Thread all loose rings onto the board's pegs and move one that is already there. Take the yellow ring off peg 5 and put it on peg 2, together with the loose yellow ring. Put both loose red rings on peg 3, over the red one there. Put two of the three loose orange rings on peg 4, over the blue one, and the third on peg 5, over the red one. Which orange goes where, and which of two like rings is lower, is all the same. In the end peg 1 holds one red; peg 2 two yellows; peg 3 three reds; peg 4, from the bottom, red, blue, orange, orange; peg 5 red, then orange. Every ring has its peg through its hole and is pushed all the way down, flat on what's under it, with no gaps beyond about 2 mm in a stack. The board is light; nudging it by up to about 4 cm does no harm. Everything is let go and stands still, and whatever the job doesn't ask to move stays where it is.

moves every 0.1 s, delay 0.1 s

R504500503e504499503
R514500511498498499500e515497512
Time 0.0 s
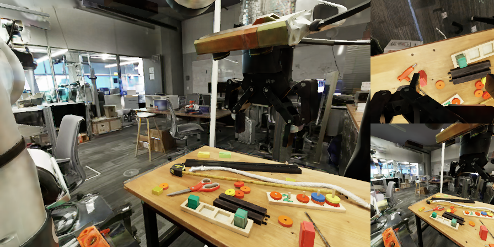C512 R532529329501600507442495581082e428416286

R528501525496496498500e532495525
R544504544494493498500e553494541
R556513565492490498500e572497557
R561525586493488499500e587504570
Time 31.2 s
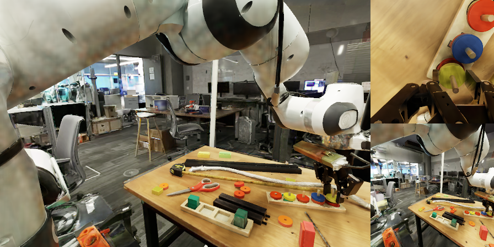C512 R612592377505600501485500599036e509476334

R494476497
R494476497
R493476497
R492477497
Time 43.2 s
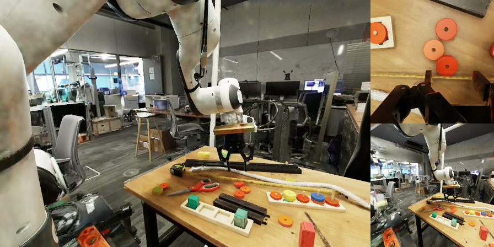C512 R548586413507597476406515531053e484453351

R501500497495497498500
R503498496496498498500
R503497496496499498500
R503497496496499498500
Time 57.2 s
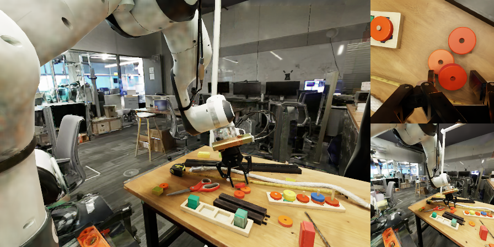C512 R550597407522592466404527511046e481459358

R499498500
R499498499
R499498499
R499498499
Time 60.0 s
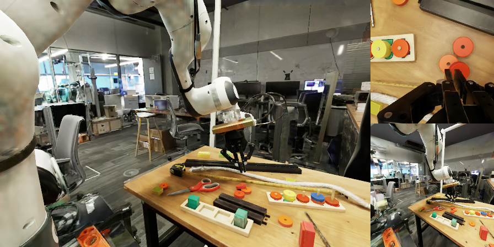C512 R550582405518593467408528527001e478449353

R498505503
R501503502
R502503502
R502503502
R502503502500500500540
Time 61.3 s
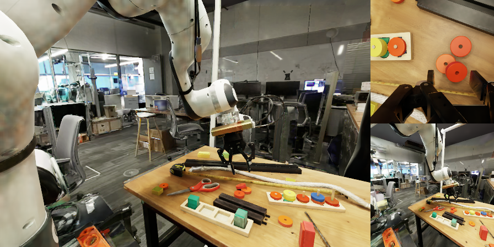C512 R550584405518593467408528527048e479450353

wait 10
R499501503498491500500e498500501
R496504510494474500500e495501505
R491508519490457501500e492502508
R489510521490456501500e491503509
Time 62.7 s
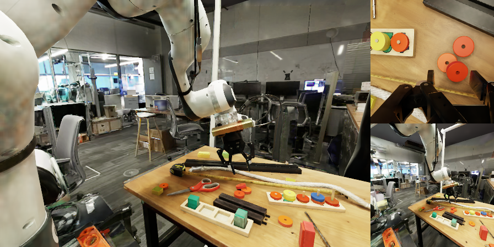C512 R550584407525591466405529508048e478451354

R490509516494468502500e492502507
R494507509498482502500
R499504503500490502500
R502502501501494501500
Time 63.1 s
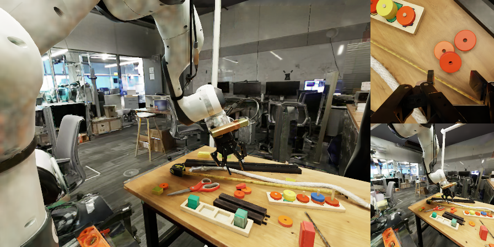C512 R547586411532589466405527484048e477452356

R502502500501496501500
R501502501502496500500
R500502500501497500500
hold
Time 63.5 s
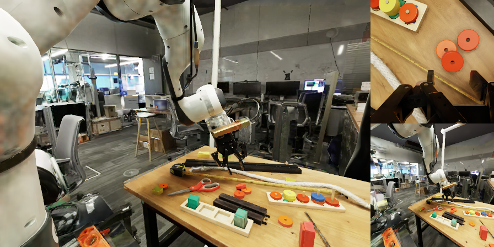C512 R548586411532589468406527481048e476452356

hold
R498498501
R499498501
R499498500
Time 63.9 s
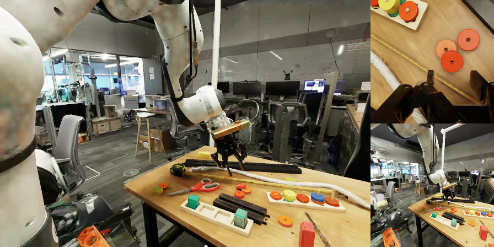C512 R548587411533589469406527479048e476451356

R500498499
R500498499
R500498499
hold
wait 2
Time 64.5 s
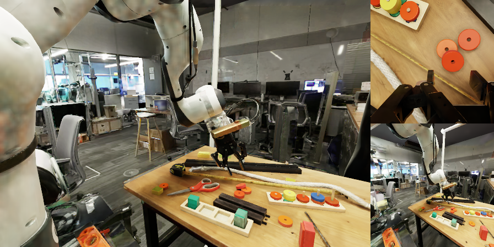C512 R548586411533589469406528480048e476451356

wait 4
R501506497500502501500
R503512494
R505518492499503501500
R506522492499503501500
R506523494
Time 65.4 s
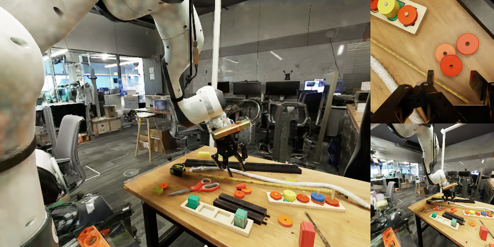C512 R548588408532589467406527480048e476452356

R505521498
R506519501
R506517502
R507516503
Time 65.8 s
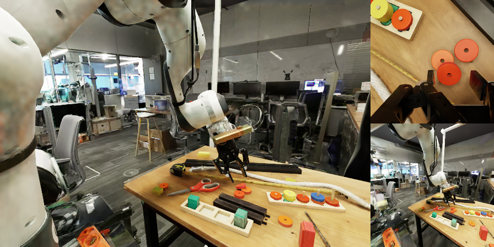C512 R548591406531589466405526481048e477453357

R507517502
R507517502
R507516502
R506514503
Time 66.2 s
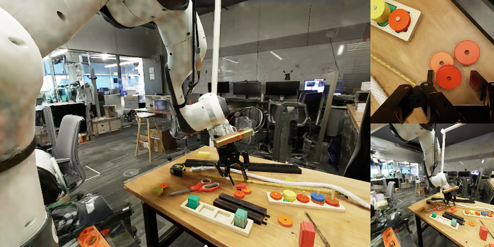C512 R549594405531589466405525481048e478454357

R506511504
R506510505
R506509506
R505509506
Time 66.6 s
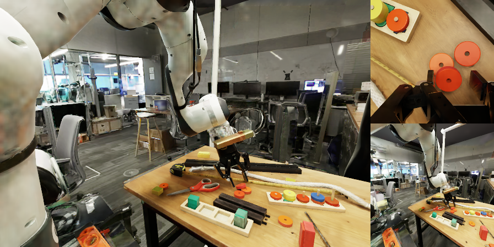C512 R549595405531589466405525481048e478455357

R505508505
R505506504
R504503503
R502501502
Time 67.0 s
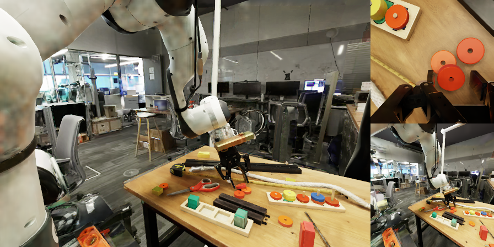C512 R550597406531589467405526482048e479457358

hold
hold
R499498500
R499498500
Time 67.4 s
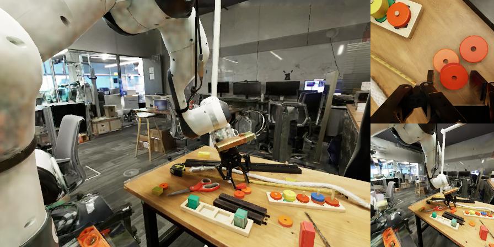C512 R551597406531589467405527482048e479458358

R498499499
R498499499
R498499499
R498499499
R498499499
R499499499
R499499498
R499499498
R499499498499500500460
R499499498499500500460
R499499498499500500460
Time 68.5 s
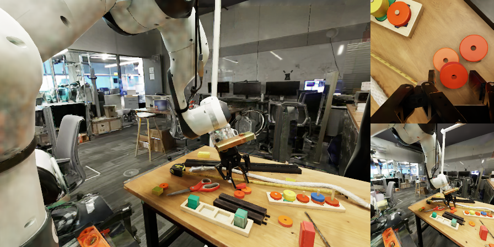C512 R550597406531589467405527482037e479458358

R499499498500500500464
R499499498500500500465
R499499498500500501465
R499499498
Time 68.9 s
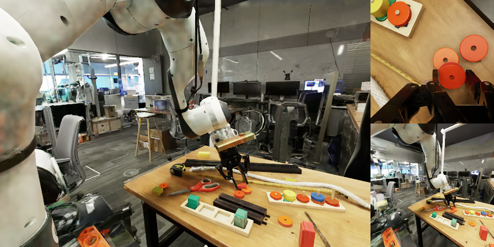C512 R550597406531589467405526482036e479457358

R499499498
hold
hold
hold
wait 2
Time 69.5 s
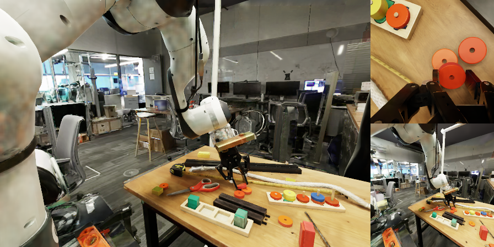C512 R550597406531589467405526482036e479457357

hold
R497495500
R494491498
R491485496
R489480495
R491474496501506500490
R493469497503512499490
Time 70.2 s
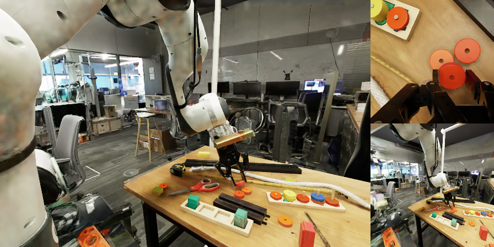C512 R548592405530590467405526482036e478453356

R497466497505519499490
R500466497507524500490
R507472493508526500490
R514477490509528500490
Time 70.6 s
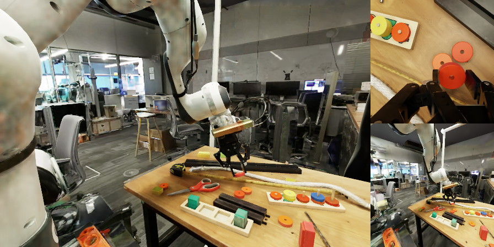C512 R548582405525591467404527502036e477448352

R521486488509528500490
R525492487509528500490
R528497488508528499490
R529500490508528499490
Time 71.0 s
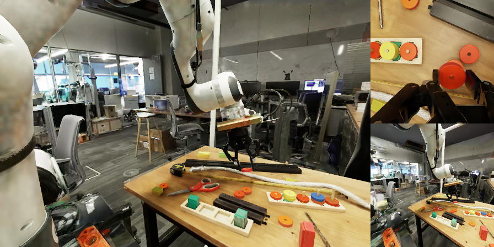C512 R554578400517594470407525527036e479445348

R531501492508528499490
R532503493508528499490
R534504493508528499490
R535506494508528499490
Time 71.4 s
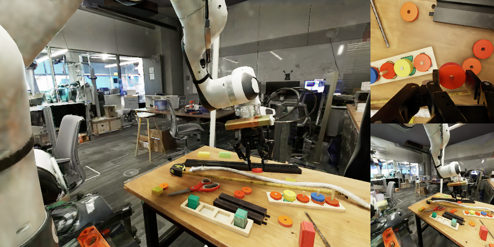C512 R562576395509597476419521555036e483445344

R536508494508528499490
R536509494508528499490
R537509495508528499490
R538509495508528498490
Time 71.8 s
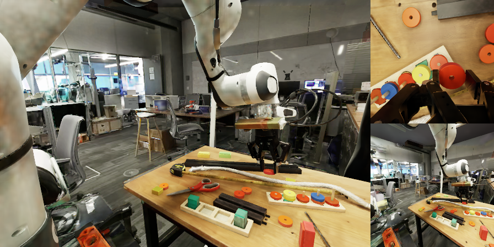C512 R570576390503598483437515576036e488447342

R538509495508528498490
R539509495508528498490
R539509495508528498490
R540510496508527498490
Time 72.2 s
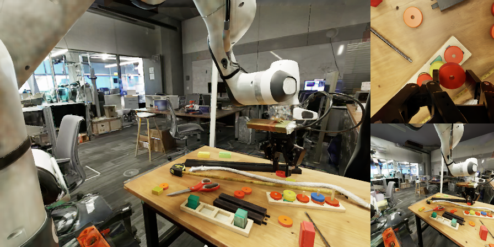C512 R578576386499600490460508591036e492449339

R532510499506520498490
R530511500506518497490
R528512502505517497490
R526512502505516497490
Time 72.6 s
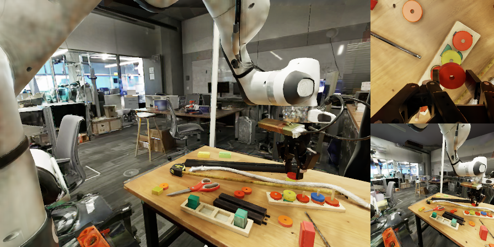C512 R585576384498600497478503597036e495451337

R524511502504513498490
R522513502502509498490
R520514503501506498490
R518516504500504498490
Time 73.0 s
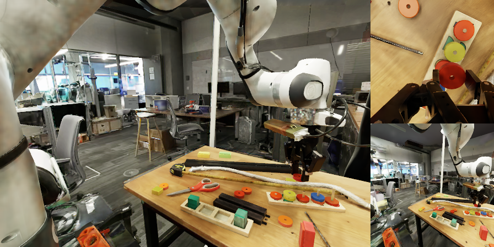C512 R588577382498600500486500599036e497453336

R517517504500503498490
R516517503500503498490
R516516503500503498490
R515513503501503498490
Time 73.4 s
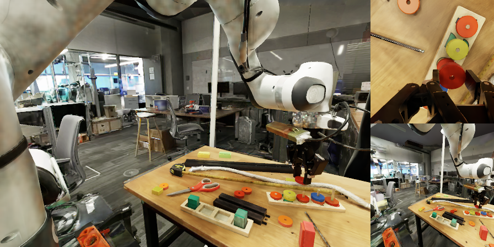C512 R589580382498600500487500599036e498455336

R514511504501503498490
R512509505501502498490
R512508505500502498490
R511508506
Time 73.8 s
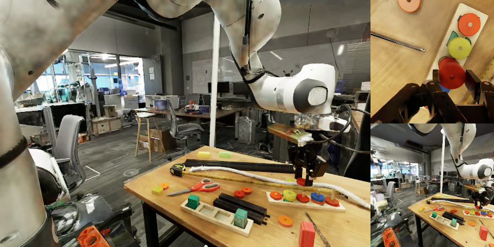C512 R590580381498600500488500599036e498456336

R511509506
R509508504
R507507503
R504504502
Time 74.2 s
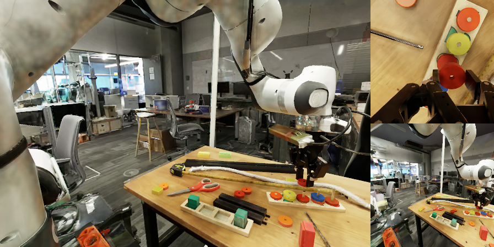C512 R593582382499600500489500599036e499458337

R502500501
R500498501
R499497500
R498498499
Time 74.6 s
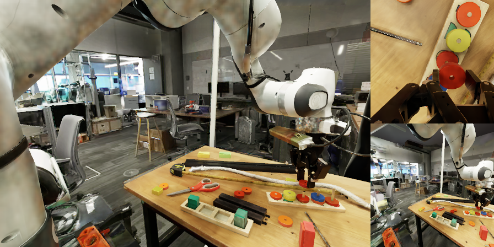C512 R594583383500600500489500599036e500459338

R498499498
R498499498
R498499498
R497499498
R497499499
R497499499
R497503498
R496508497
R496511498
R498512499
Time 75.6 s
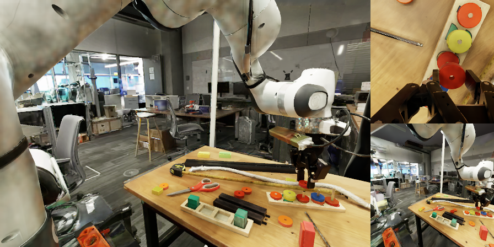C512 R593584382499600499489501599036e500459338

R500510500
R501510501
R502509502
R502508502
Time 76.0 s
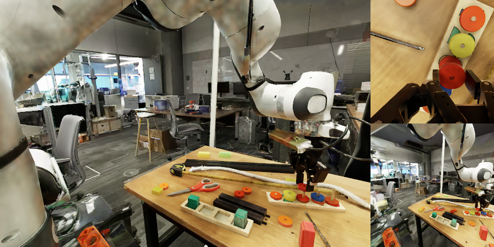C512 R592586382499600499490501599036e500460338

R502506502
R502505503
R503504503
R503504503
R502504503
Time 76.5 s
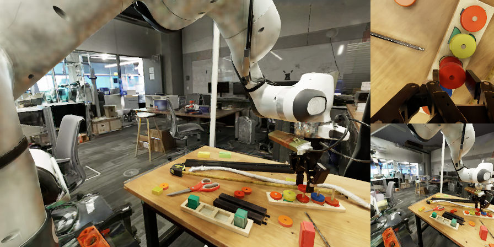C512 R592586382499600499490501599036e500460338

R502503502
R501502502
R501502502
R502503502
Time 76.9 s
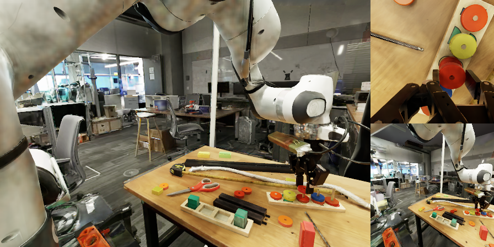C512 R592588382500600499489501599036e500461339

R502504501
R502505501
R502506500
R502507500
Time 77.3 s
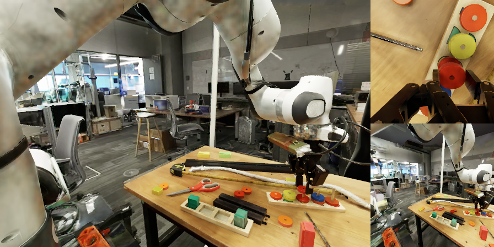C512 R592588383500600499489501599036e500461339

R501507500
R501507500
R501507500
R501507500
R501507500
R501507500
R500507499
R499506499
hold
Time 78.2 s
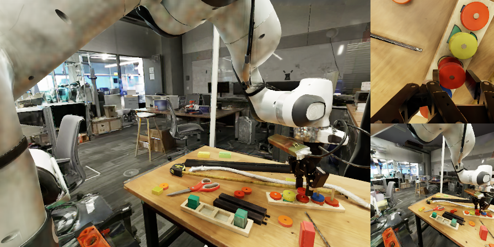C512 R592590383500600500490500599036e501463339

R502494501
R502491501
R501492500
R498494499
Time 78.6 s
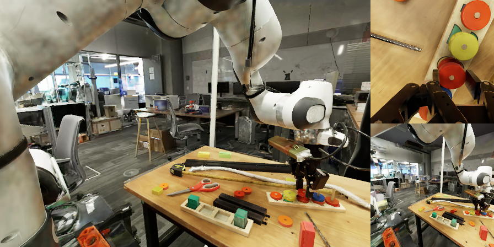C512 R593591383500600500489500599036e501464339

R497495498
R496496498
R496497498
R495498498
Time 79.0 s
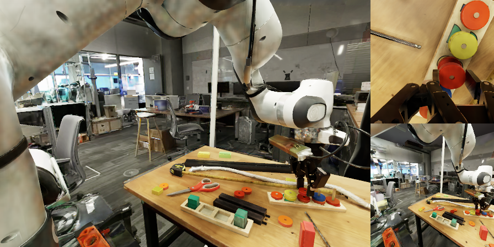C512 R594590383500600500489500599036e501463339

R496499498
R496500498
R497500498
R497501498
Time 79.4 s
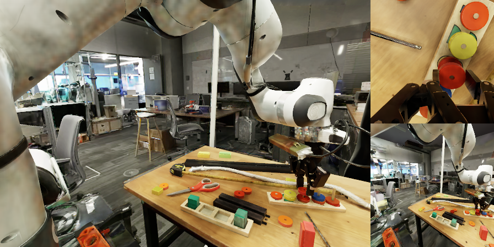C512 R593590383500600500489500599036e501463339

R498500499
hold
hold
hold
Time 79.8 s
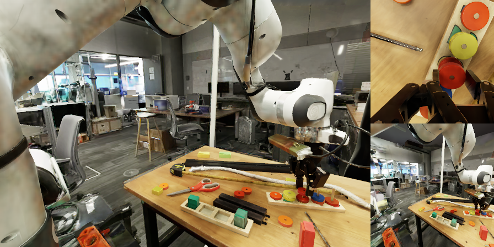C512 R593590382499600500489500599036e501463339

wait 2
R502506500
R503511501
R504514501
R505516502
R506515502
R507512503
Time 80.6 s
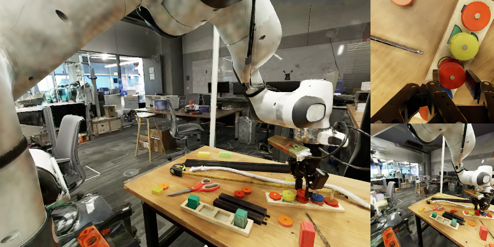C512 R592591382498600499489501599036e501463339

R508509503500500498515
R509508504501500498515
R509507504501500497515
R508506503501500498509
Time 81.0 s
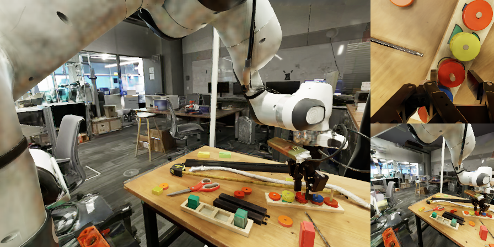C512 R592593382499600499489501599049e502464339

R506504502
R503501502
R502499501
hold
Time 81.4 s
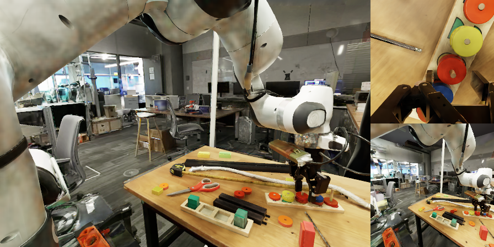C512 R594594383500600500489500599050e502466339

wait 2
R498499499
R498499499
R498492499
R498485499
R497471500
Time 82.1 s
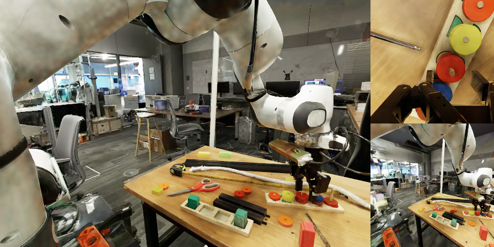C512 R594594383500600500489500599050e502465339

R496458499499499500500
R482456501499497501500
R468459502498496502500
R452472503497495502500
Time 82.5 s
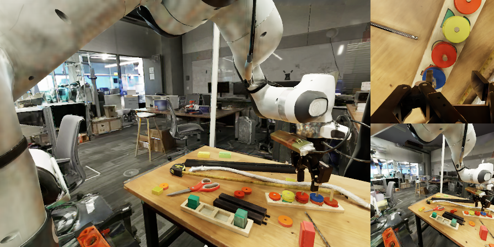C512 R595584386502600502488498599050e500460339

R442482504497494502500
R439490504497494502500
R440493503497494501500
R442494502497494500500
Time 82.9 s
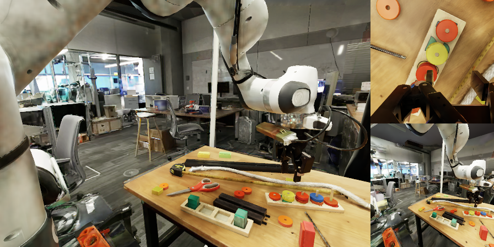C512 R581581391499600502482498598050e494452339

R445493501497494499500
R445494502498495499500
R445494502498495499500
R446495502498496498500
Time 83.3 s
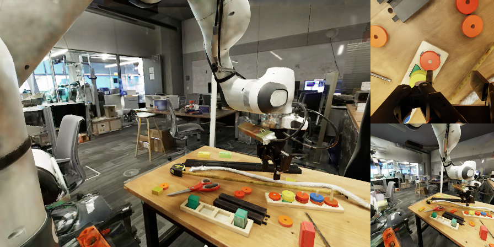C512 R567581395498600502475498597050e488447340

R460494497497498498500
R465498496497498498500
R469500496498499499500
R472503496498499499500
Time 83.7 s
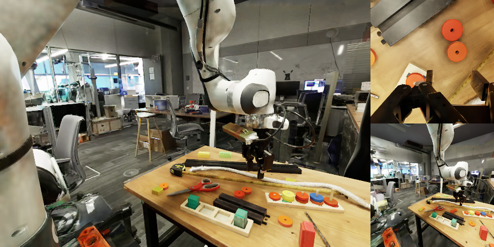C512 R557582398499600502471498596050e484444341

R476502496
R480503496498499498500
R484503495
R486503495
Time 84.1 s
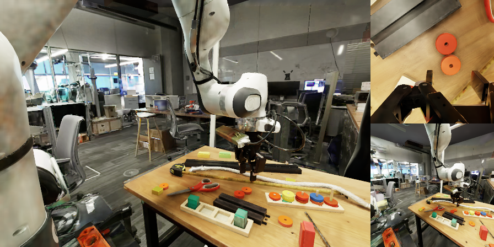C512 R552584399498600502470498595050e483443342

R488503495
R489504495
R489504496498500498500
R489505496
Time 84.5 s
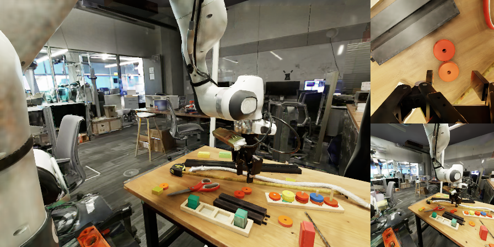C512 R549586399499600502469498595050e483443342

R491504496
R493503496
R496502496
R497501496
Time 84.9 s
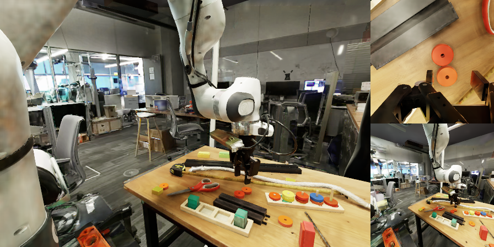C512 R548587399499600501468498595050e482443343

R497500496
R498499496
R499498497
R501498497
